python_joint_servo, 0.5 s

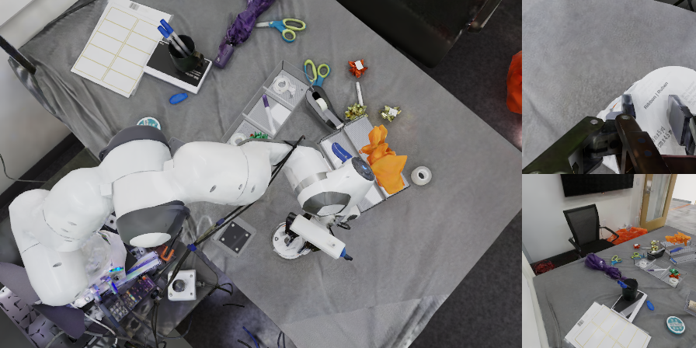R joints -20 39 -17 -97 -11 107 -44, 396 -378 116, -59 -3 -81, -18 98 9, 33. Camera 264 -367 1351, 17 16 -97, 70 -72 0
arm.servo_j([-0.354, 0.682, -0.292, -1.698, -0.198, 1.862, -0.767])
arm.gripper.move(0.033)

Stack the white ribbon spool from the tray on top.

arm.servo_j([-0.358, 0.742, -0.289, -1.652, -0.193, 1.889, -0.757])
arm.gripper.move(0.000)
